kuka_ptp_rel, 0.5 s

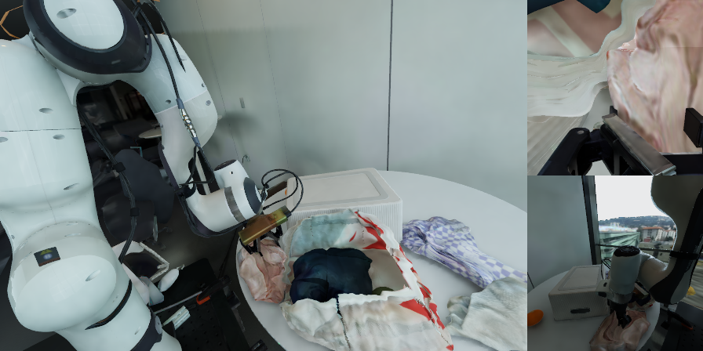R joints 18 13 -6 -154 -58 177 -12, 387 141 46, 19 -4 -98, -97 14 -20, 61. Camera 190 -397 564, 37 84 -39, 86 -47 -20

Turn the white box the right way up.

PTP_REL {A1 -0.28, A2 -0.01, A3 0.18, A4 -0.08, A5 0.34, A6 0.23, A7 -0.30}
GRIP(88.0)
